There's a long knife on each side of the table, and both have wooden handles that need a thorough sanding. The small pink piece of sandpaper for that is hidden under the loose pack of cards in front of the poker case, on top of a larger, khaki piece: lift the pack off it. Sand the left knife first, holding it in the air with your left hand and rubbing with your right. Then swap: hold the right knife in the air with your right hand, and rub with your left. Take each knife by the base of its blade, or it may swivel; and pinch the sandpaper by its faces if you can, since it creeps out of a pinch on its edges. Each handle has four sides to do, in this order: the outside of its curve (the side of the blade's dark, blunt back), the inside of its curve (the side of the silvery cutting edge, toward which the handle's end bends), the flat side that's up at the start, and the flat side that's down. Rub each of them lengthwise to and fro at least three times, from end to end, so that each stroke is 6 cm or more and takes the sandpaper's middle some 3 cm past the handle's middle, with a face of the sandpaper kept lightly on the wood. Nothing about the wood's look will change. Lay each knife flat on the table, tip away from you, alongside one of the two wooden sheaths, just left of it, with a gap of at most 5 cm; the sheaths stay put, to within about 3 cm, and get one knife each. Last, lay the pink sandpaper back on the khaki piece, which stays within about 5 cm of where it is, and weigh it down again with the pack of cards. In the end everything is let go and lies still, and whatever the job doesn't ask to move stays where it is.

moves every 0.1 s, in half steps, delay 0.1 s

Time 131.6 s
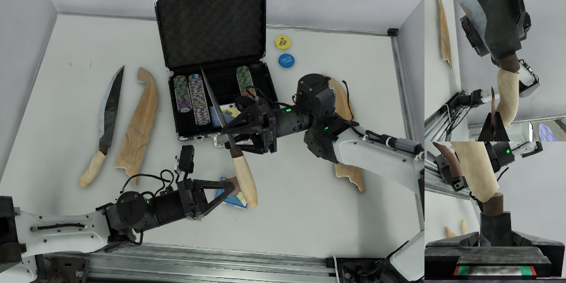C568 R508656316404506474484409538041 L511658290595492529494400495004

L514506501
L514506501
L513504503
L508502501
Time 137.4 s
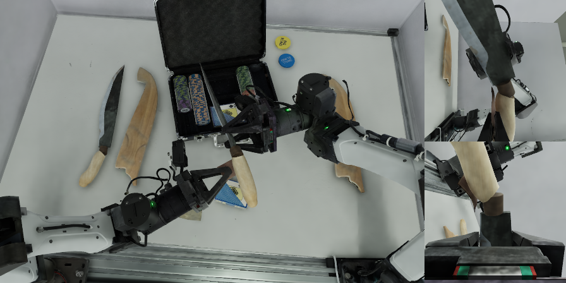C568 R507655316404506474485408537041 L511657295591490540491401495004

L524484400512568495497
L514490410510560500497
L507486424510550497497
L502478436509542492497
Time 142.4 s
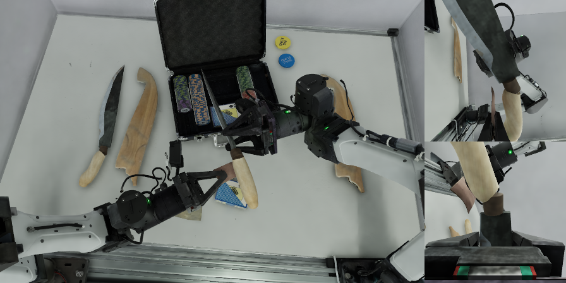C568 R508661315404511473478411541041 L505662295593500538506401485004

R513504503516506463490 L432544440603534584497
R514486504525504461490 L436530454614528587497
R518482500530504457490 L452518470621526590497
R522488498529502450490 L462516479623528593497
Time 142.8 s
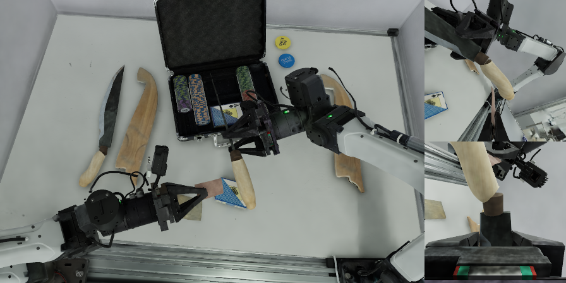C568 R509662316407529478464414536041 L495657287595511528527427437004

R525498495527502444490 L484506490625534594497
R528500493525502443490 L493504495626538596497
R529502494522502442490 L502506496624542597497
R529506494522502442490 L507506496622546597497
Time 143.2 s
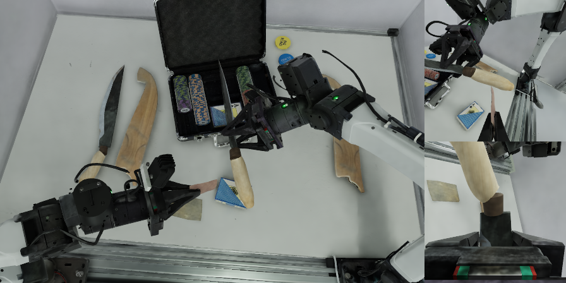C568 R510660317416553485445421526041 L494647287592527527532488406004

R529506497519502445490 L514506499620550595497
R526510500519502448490 L521510503619554594497
R521516501515502452490 L528512505618558586497
R518522503511502454490 L535508508618562579497
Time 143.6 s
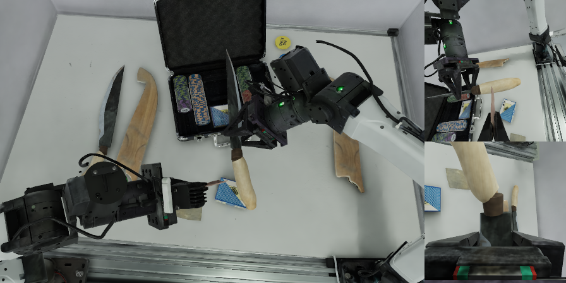C568 R511657317428570493431430518041 L499638287586543527503548413004

R514524504508500462490 L546508509616564571497
R512518505506500469490 L557508512613566562497
R514516504505500478490 L561526514606562553497
R511512504503500482490 L562540519597556545497
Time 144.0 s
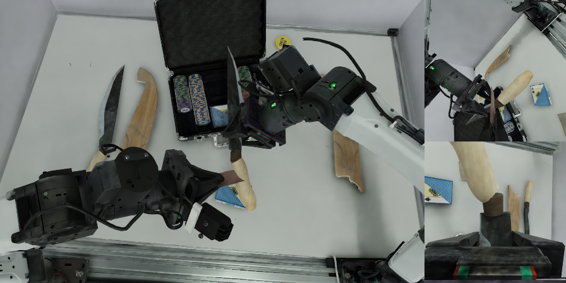C568 R512658317437578496423439516041 L507634289582550528466582453004

R511512504501500486490 L561564520576546538497
R508510504501498489490 L568570522560536528497
R507508505501498492490 L558568520539524519497
R505508503501498492490 L546564514523514512497
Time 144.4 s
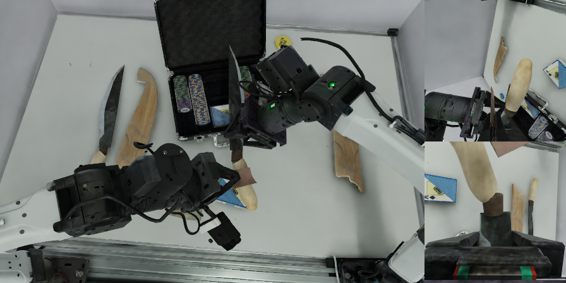C568 R512659317440580496421441515041 L514643291579556527446583487004

R505508503499498493490 L529544510512508508497
R506506501 L519536505507504505497
R504504499 L514536501504502507497
L511538501502500506497
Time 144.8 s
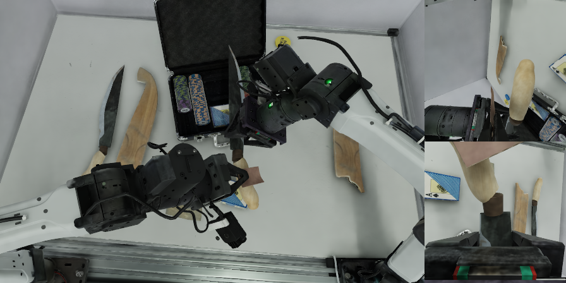C568 R513660317442581496419443515041 L516644292579554528445584494004

L511540501501500507497
L510540500501500507497
L508538501499500508497
L504528499501500507497
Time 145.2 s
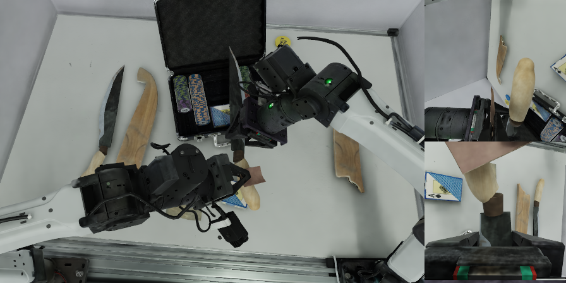C568 R513660317442582495419444515041 L517647293578556528444582494004

L502512499
hold
hold
L498494501
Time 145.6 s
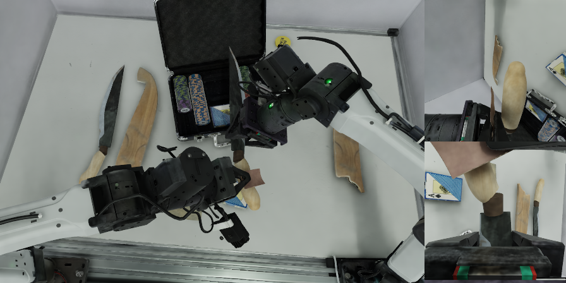C568 R513660317442582495419444515041 L518650293577557528442581494004

L498494501
L497494500
L499494498
L499494498
L499494498
L499494498
L499496498
L500496500
L500496500
L499496498
L499496498
L500496500
L498496501
L494500499498500501497
L492506499498500504497
L492506496
L489512496498500507497
L486516496498498510497
L485514497498498510497
L485518497496498511497
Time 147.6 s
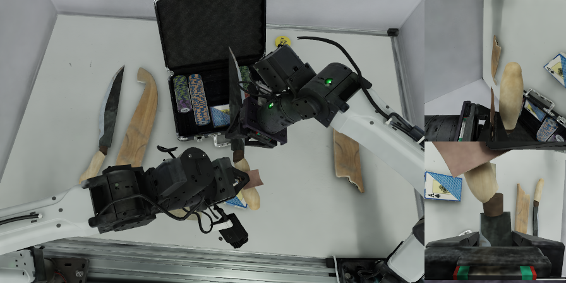C568 R513660317442582496419443514041 L517651293576559528440580493004

L483518498496498511497
L486514499498498510497
L482518497496498511497
L481522495496498514497
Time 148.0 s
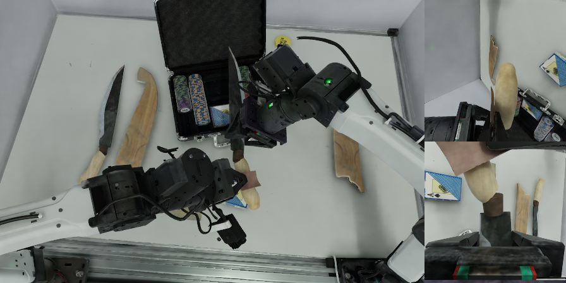C568 R513660317442582496419443514041 L516652293575560528439579493004

L479522497496498514497
L481522495496498514497
L500500500500500500497
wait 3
L502508459483520501497
L506516417467542501497
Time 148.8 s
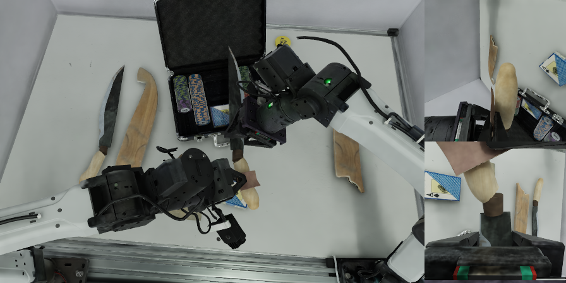C568 R513660317442581496419443515041 L516651292575560527439579493004

L505516412464544501497
L501516419468540503497
L490510498498500507497
L481504568526464510497
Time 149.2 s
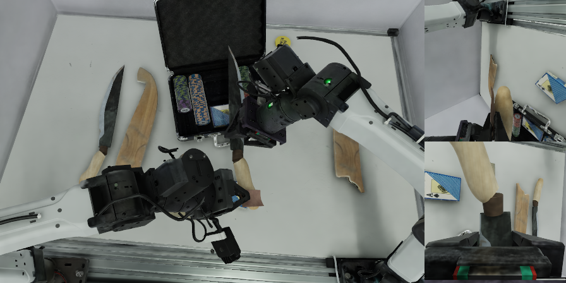C568 R513660317442581496419443515041 L517653283578562508439579493004

L470498602539446509497
L462494614543438511497
L456492604539442512497
L454492592533448512497
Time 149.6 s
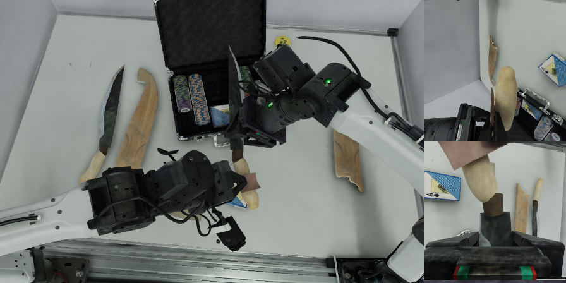C568 R513660317442581496419443515041 L515651295572560535438578493004

L459494573526458510497
L463496556520466509497
L492512494494502505497
L519524438472536500497
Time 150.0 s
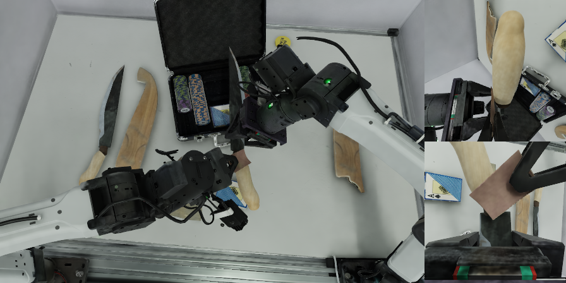C568 R513660317443582495419444515041 L512650302564557551437578493004

L529528406459552498497
R498496501 L526530393453558500497
R497496503 L515530399457552502497
R498496504 L507526408459546503497
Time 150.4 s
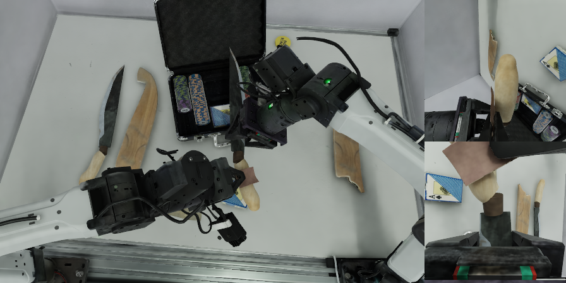C568 R513660316443582495419444515041 L516652291575561526439579494004

R498496504 L500524425465536505497
R498496504 L494522440471530506497
R498498501 L485514507499494508497
L478508570525464511497
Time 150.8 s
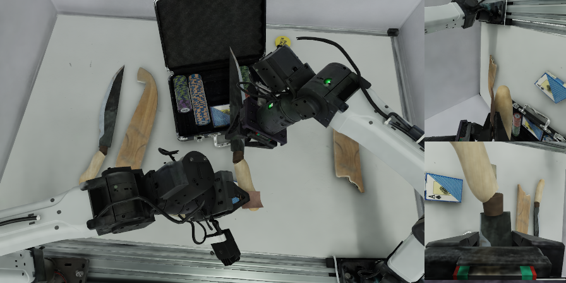C568 R513660317443582495419444515041 L517653283578562509438578494004

L468502602537446511497
L461498613541440512497
L458496603539444512497
R502500496 L456494591533450512497
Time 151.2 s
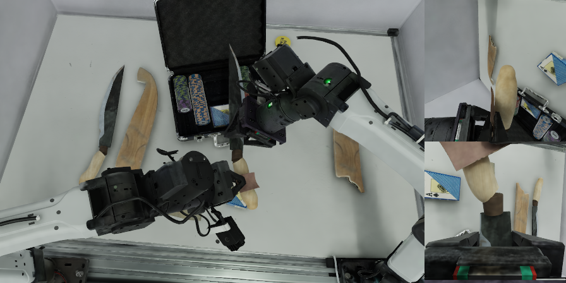C568 R512660317442581496419443514041 L515651295572560535438578493004

R502502496 L461496572525460511497
R503502495 L465498555520468509497
R503500497 L493514495494502505497
R503500497 L518528441470534501497
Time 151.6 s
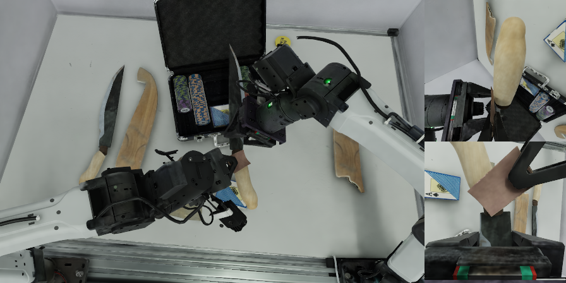C568 R512660317442581496419443514041 L511650302564557551437577493004

R503500497 L526534409457550499497
L524536394452556501497
L512534402456550503497
L503530409458546506497
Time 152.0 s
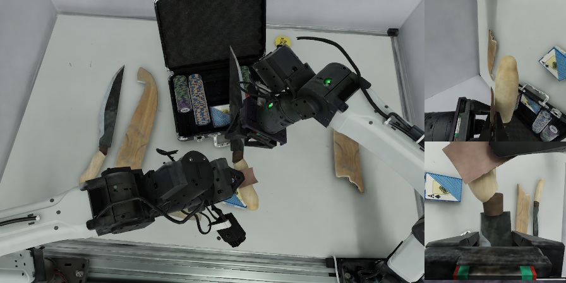C568 R513660317442582495419444515041 L516652291575561526438578494004

L497528427464536507497
L493526441471528509497
L485516510498494510497
L477508573525464511497
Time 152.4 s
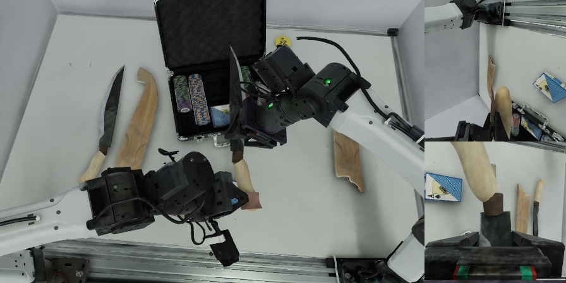C568 R513660317442582495419444515041 L517653283577563509437578494004

L470502602537448511497
L462498614543440511497
L457496605539444512497
L456494594533448512497
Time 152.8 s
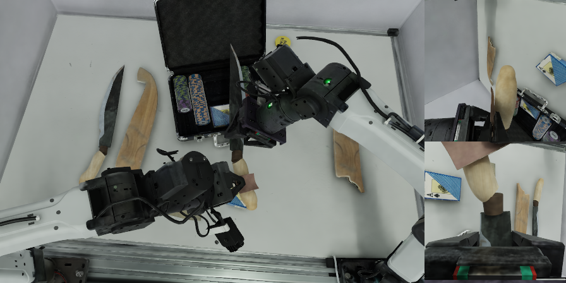C568 R513660317442581496419443514041 L514651295572561535437578494004

L459496573527458511497
L463500559520466509497
L490516498495500507497
L517532439468534503497
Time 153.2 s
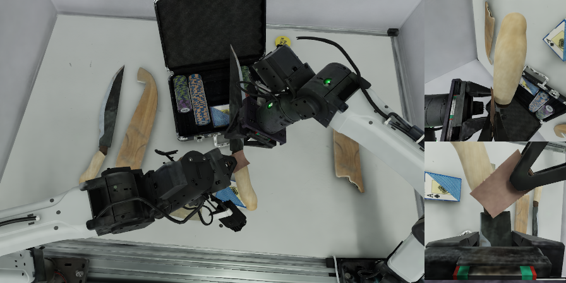C568 R513660317442581495419443515041 L511650302564558551436577493004

L524538407456550500497
L523540393450556502497
L511538400453550505497
L502536408457544507497
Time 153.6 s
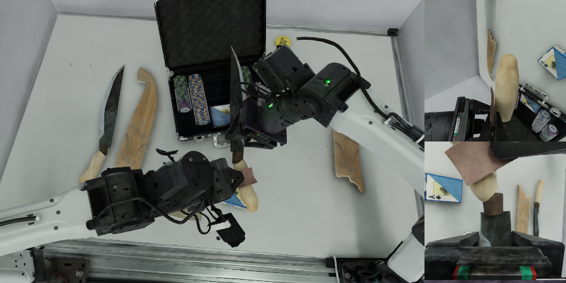C568 R513660316443582494419444515041 L516652291574562526437578494004

L493532425464536509497
L490528441469528510497
L482518515500490510497
L473506587530456511497
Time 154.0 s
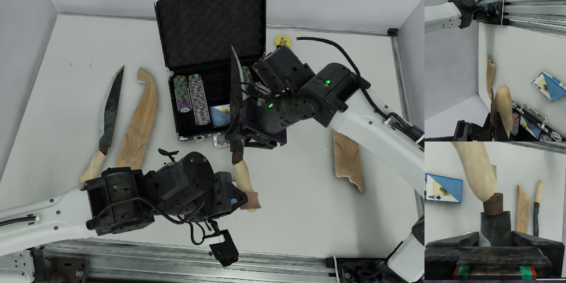C568 R513660316443582494419444515041 L516653283577564509437577494004

L463498622544438513497
L453490635550428513497
L451488616544436513497
R502502496 L449488599537444511497
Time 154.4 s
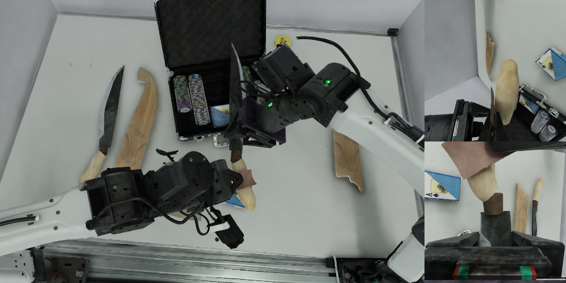C568 R512660317442581496419443514041 L513651297569560540436577493004

R502500496 L483482555520470499497
R502502496 L515474518506494485497
R502502496 L524478504499504483497
L523482502499504486497
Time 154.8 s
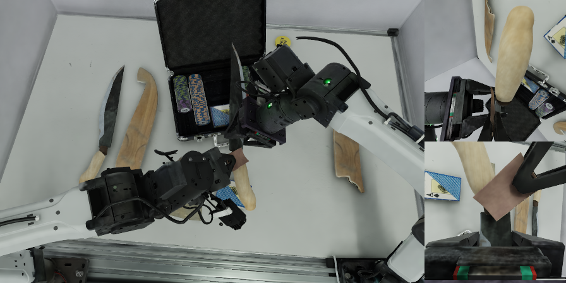C568 R513660317442582495419443514041 L512649302566556551438579494004

L513490503498502491497
L507496505
L507498505
L505498506
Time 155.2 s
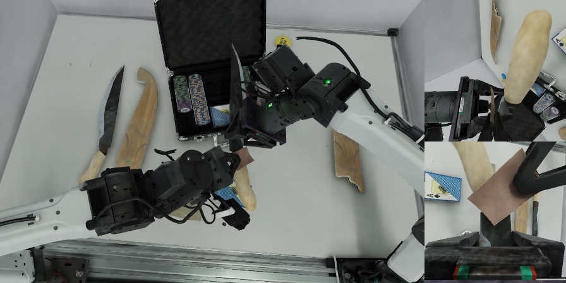C568 R513660317442581495419443514041 L513647302568554550440580494004

L505500506
L502502506
L502502506
L501504504
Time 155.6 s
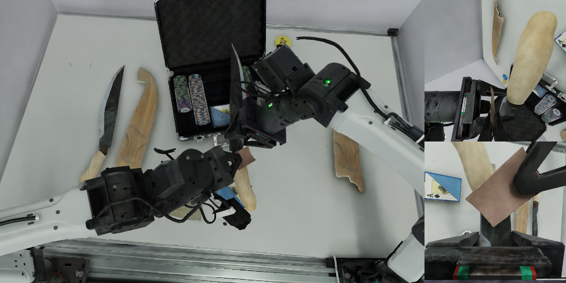C568 R513660317442581495419443514041 L514647302569553550442581494004

L500504503
L501504502
L501504502
L501504502
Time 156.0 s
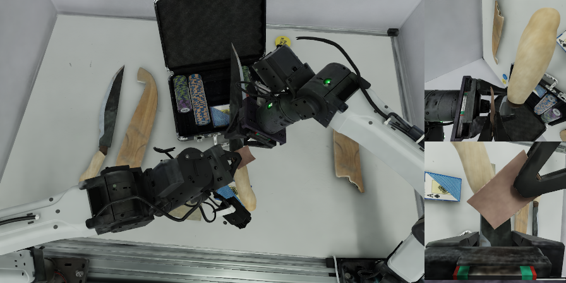C568 R513660317442581495419443514041 L513647302568553550442581494004

L501504502
hold
hold
hold
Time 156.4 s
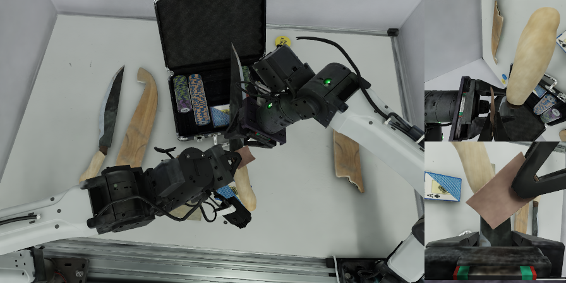C568 R513660317442581495419443514041 L514647302568554550441581493004

hold
hold
R483480504503498510490 L495482460484522493497
R466460510506494523490 L488466419467542488497
R452458508503488539490 L465454414441514492497
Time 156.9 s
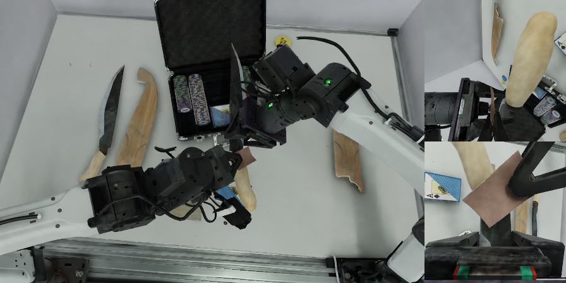C568 R512659316441581494420442514041 L514648300571555543442581492004

R442460509504482551490 L439438420424476496497
R435466507501478561490 L429444437410436501497
R439478504499476561490 L423470444401412506497
R438480507500474562490 L421510449399396513497
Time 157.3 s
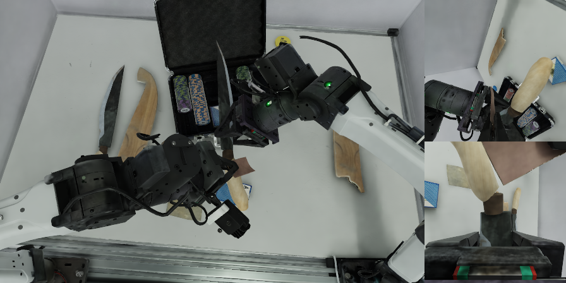C568 R505656316426566488433427510041 L509634292571562533454577455004

R435476507501474564490 L424540459399384519497
R435476507501474564490 L429558471407374520497
R440480506501474561490 L428556476413368517497
R443484506501474561490 L425544479425362513497
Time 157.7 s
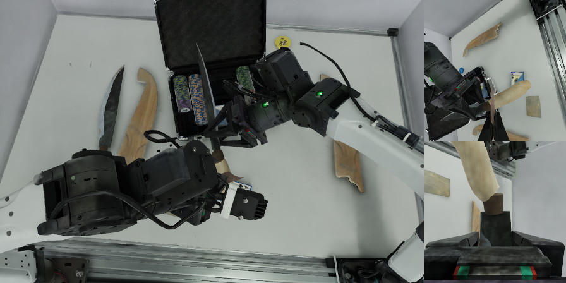C568 R499654315413546480452412507041 L504636288551580532489543410004

R444490507502474558490 L427534480432360509497
R448506506501474554490 L428532479443358500497
R454518507500476550490 L428534479451358494497
R460534502498478541490 L431540479457358489497
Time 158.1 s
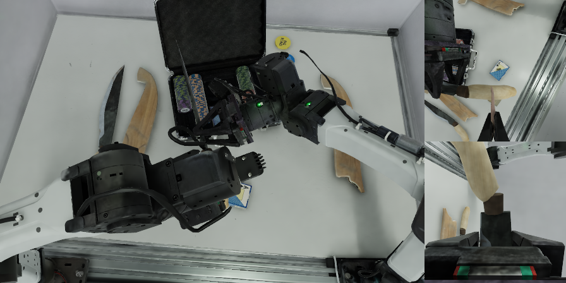C568 R493653315407524472474404504041 L499640286532589531550512414004

R465544498495480535490 L439540483463358484497
R472556497489484525490 L447552489468358483497
R476568496486486517490 L448564491470360486497
R482564494489490509490 L456576497475366489497
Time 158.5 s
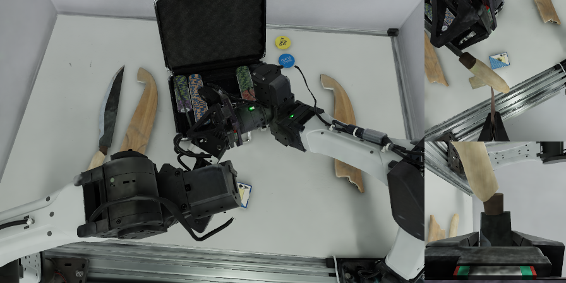C568 R489659316407511466485402510041 L494647284520593530593492463004

R486558496495492507490 L466578502481374493497
R491552495499496506490 L479592512486394493497
R491552495501496504490 L490606519492410491497
R491556495 L495602525496438495497
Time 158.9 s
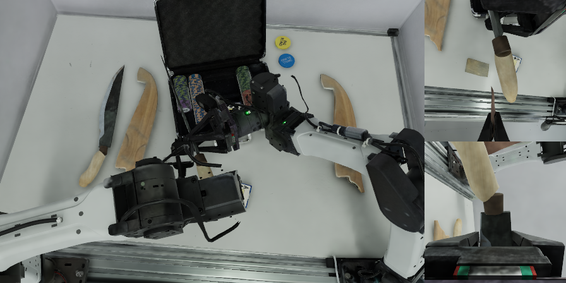C568 R489663316407508464487402513041 L492659284509596528598486517004

R491558495 L503580529502462496497
R492552496 L507540521505482496497
R492544496 L499522511504492502497
R492538496 L488516505504498507497
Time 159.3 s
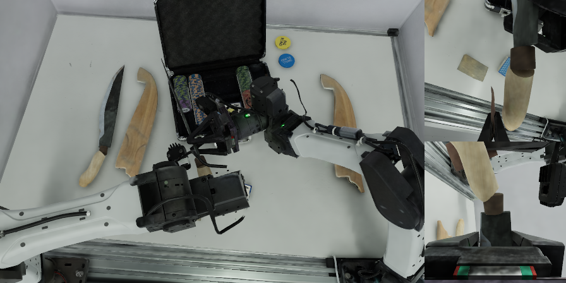C568 R489666315407508463486402514041 L495667287510595529592480532004

R492536496 L481516502502498512497
R492538496 L477516501503500513497
R492536496 L476516502501500514497
R495526497 L476514502503500513497
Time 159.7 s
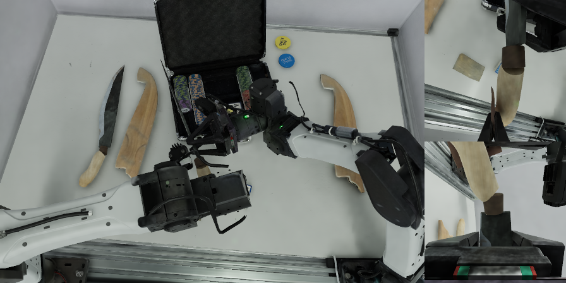C568 R488670315408508463486402514041 L495668288510595529592480533004

R497508497 L481510502503500510497
R498492501 L483506501502500509497
R500488503 L487502500
R500490503 L493500498
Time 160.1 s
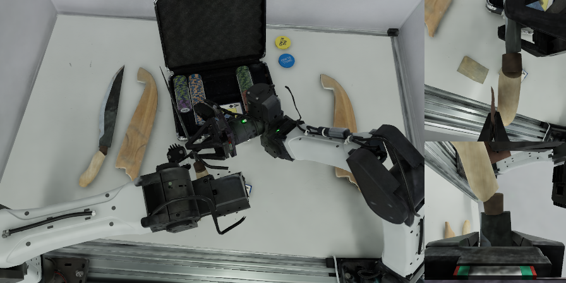C568 R488672315408508462486402514041 L493669288507595530593483533004

R500492503 L497498500
R501492502
R501492502
R501492502
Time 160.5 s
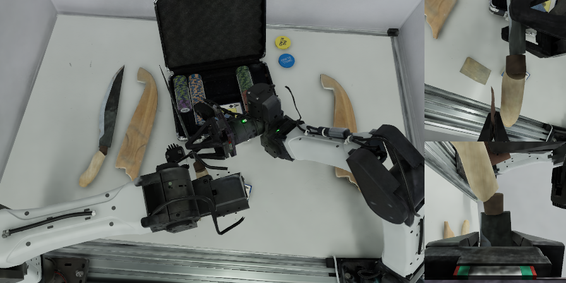C568 R488672315408508462486402514041 L492669288505595530593484533004

R501494502
R501494502
R500494503
R500494500
R501494502
R501494502
R500494500
R500494500
R500494500
R501494502
R500494500 L508496501501500494497
R500494500 L514496501501502492497
R498494501 L514496501501502492497
R498494501 L520496502502502490497
R500494503 L521494503502502490497
R500494503 L519496505502500490497
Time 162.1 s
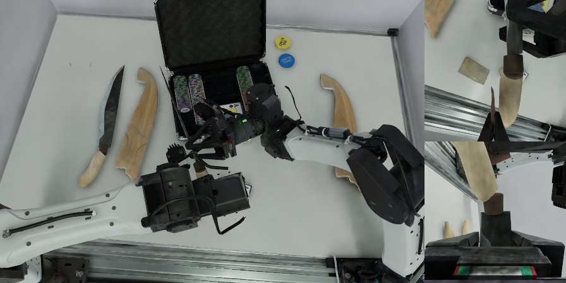C568 R488672315408508462486402514041 L493669288507595531593482533004

R498496501 L522494505502500490497
L525494505503500487497
L522494505504500489497
L526494507504500486497
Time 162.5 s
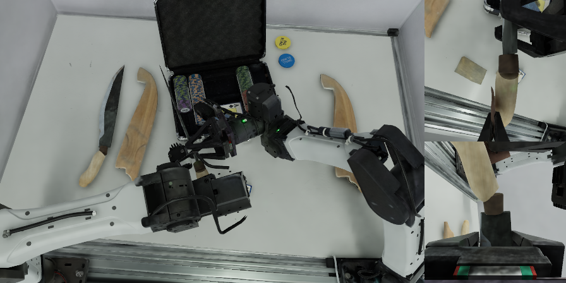C568 R488671315408508462486402514041 L494669288508595531592481533004

L500500500500500500497
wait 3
L526504466479504487497
L548508432455510477497
L550508425451512476497
L546502433457510476497
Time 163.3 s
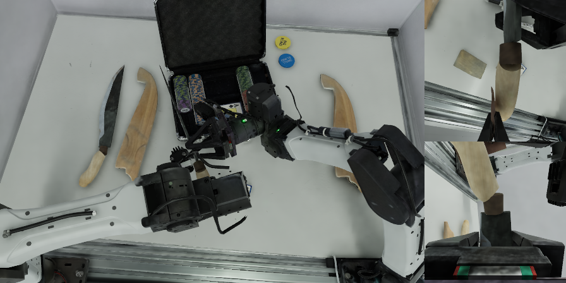C568 R488671315408508462486402514041 L496670283512597519592482533004

L517492504502500490497
L486482568545490507497
L472474598564486515497
L467464611574486517497
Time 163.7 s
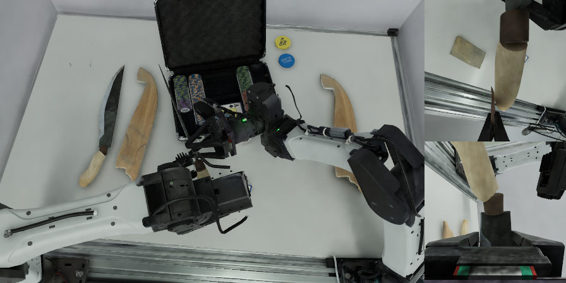C568 R488671315408507463487402513041 L496670285511596524592481533004

L472460598567488515497
L475458586560488513497
L482462567549490509497
L488466554539492504497
